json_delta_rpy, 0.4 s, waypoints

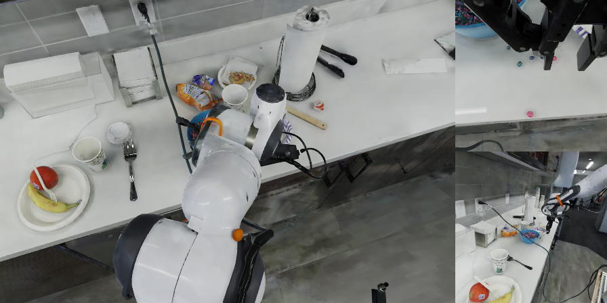R 570 -207 74, 0 1 -100, 22 -97 -1, 33. Camera 101 -113 1037, 45 0 -89, 1 -100 0

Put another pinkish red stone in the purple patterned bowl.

{"arm": {"position": {"x": -42.2, "y": 17.4, "z": 3.7}, "rotation": {"roll": -0.4, "pitch": -0.3, "yaw": 3.2}, "grip": 0.36}}
